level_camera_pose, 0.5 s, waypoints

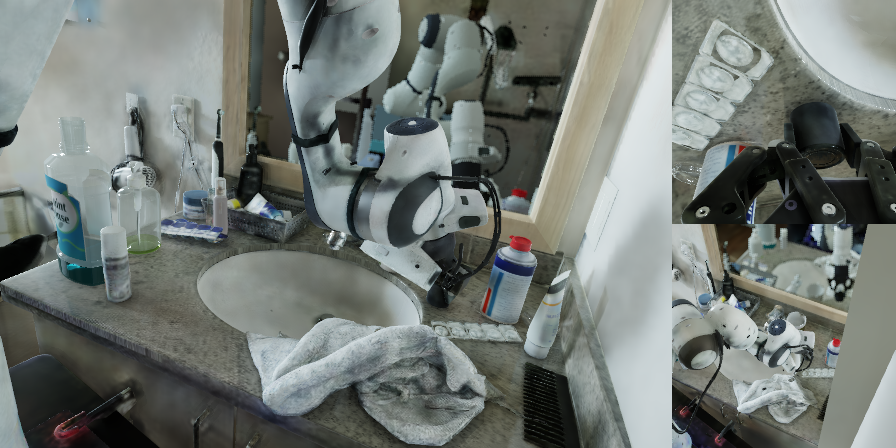R 234 373 659, 36 88 30, -63 0 78, 43. Camera 400, 4 37 93, 99 -11 0
R559593415536588530437500578043

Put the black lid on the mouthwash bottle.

R535567409535588531434500575003
